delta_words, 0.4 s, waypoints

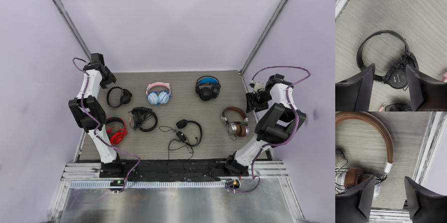R 488 742 439, -3 97 26, 100 1 8, 50. L -392 696 624, -26 81 52, 77 -14 62, 50. Camera 855, -2 86 51, 100 2 0

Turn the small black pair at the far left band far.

R right 0 close 1 L right 27 down 28 away 29 tipaway 13 ccw 33 tipleft 5 open 1
